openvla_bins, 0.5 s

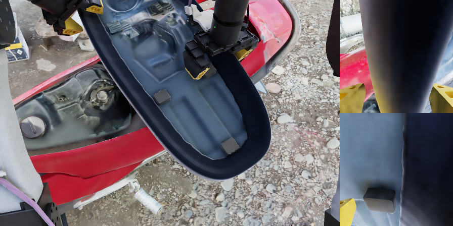R 103 -106 647, -3 54 84, 86 -41 30, 93. L -194 -225 695, 53 15 84, 78 -47 -41, 63. Camera 1125, 1 -64 -76

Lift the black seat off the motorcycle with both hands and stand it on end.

127 127 128 129 128 126 247 128 128 127 128 128 128 160
